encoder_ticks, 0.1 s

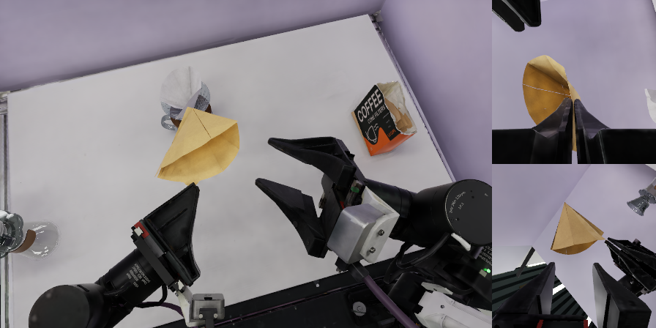R joints 35 54 58 2 -26 -36, 248 -62 416, 48 87 10, -64 43 -63, 48. L joints -42 54 45 8 23 100, 250 42 364, 44 -90 -2, 15 9 -98, 1. Camera 138 -3 781, 31 -8 -95, -25 -97 0
2444,2666,2704,2073,1758,1635,48,1573,2665,2564,2138,2306,3185,1

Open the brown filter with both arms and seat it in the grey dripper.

2482,2693,2793,1957,1902,1842,49,1562,2695,2545,2202,2244,3184,0
